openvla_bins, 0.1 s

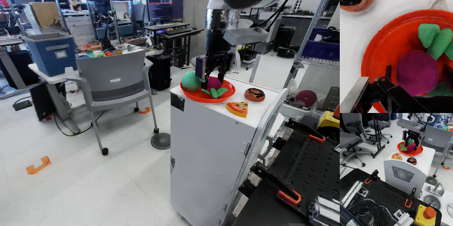R 141 -93 556, -1 84 54, -83 30 -48, 72. Camera 265, 0 -82 -57

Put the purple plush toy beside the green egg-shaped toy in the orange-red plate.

129 122 123 128 128 128 208
